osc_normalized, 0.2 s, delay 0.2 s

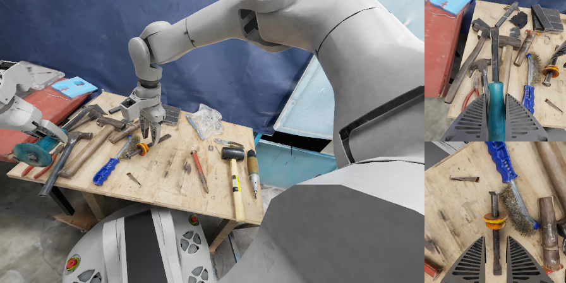R 400 -86 57, 0 0 -100, 86 52 0, 44. L 378 188 132, 31 -22 -92, -41 -91 8, 39. Base. Head -27 47. Camera -115 -3 578, 59 -44 -68, -40 -89 23

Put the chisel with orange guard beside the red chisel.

[-0.007, 0.006, -0.006, 0.003, 0.003, 0.005, 0.24, 0.000, 0.000, 0.000, 0.000, 0.000, 0.000, 1.00, 0.000, 0.000, 0.000, 0.000, 0.000]
